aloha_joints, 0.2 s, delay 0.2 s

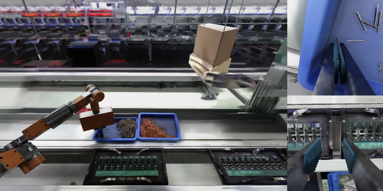R joints 134 -47 -58 -91 21 137 -34, 394 -682 111, 26 0 -96, 0 -100 0, 33. L joints -145 -84 142 -73 -45 106 -68, 590 235 18, 0 1 -100, 34 -94 -1, 1. Torso joints 65. Base. Camera 53 2 607, 85 -1 -53, -1 -100 0
[-2.530, -1.459, 2.485, -1.280, -0.787, 1.843, -1.193, 0.01, 2.339, -0.823, -1.014, -1.582, 0.374, 2.387, -0.590, 0.38, 0.065, 0.000, 0.000, 0.000]

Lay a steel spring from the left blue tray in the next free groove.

[-2.542, -1.459, 2.483, -1.282, -0.797, 1.857, -1.195, 0.00, 2.339, -0.823, -1.014, -1.582, 0.374, 2.387, -0.590, 0.38, 0.065, 0.000, 0.000, -0.001]
